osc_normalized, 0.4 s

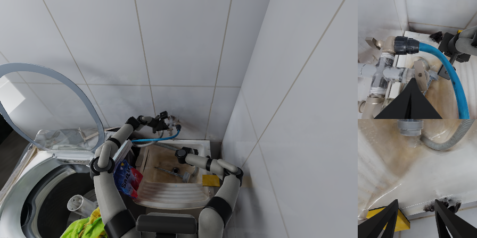R 442 -113 63, 1 -23 -97, 95 -29 8, 49. L 552 58 285, 12 -75 -65, -99 -15 0, 0. Camera -91 -49 1108, 66 4 -75, 4 -100 -1

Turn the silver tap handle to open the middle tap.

[0.000, 0.000, 0.000, 0.000, 0.000, 0.000, -0.10, -0.060, 0.000, -0.006, 0.005, -0.005, 0.002, 1.00]
